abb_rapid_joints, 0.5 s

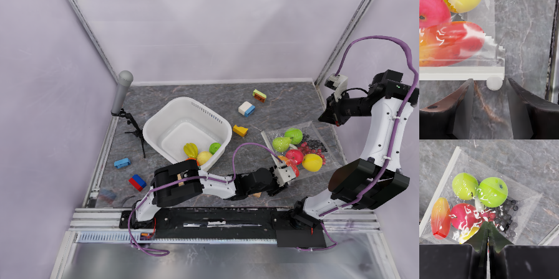R joints -29 92 100 -81 -42 -63, 318 -369 257, 51 49 -71, 68 -73 -2, 0. L joints -77 123 70 35 -4 -1, 138 -256 64, 27 -91 -32, -96 -29 1, 37. Camera -112 15 853, 50 3 -87, 1 -100 -3
T_ROB_R: MoveAbsJ [-28.5,91.8,100.1,-81.0,-42.2,-63.4], vmax, fine, tool0;
T_ROB_R: g_MoveTo 0.0;
T_ROB_L: MoveAbsJ [-77.3,123.0,69.5,34.5,-3.6,-1.2], vmax, fine, tool0;
T_ROB_L: g_MoveTo 36.6;

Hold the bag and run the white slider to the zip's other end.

T_ROB_R: MoveAbsJ [-28.5,91.8,100.1,-81.0,-42.1,-63.4], vmax, fine, tool0;
T_ROB_L: MoveAbsJ [-77.9,122.9,69.2,34.2,-4.1,-1.2], vmax, fine, tool0;
T_ROB_L: g_MoveTo 0.0;
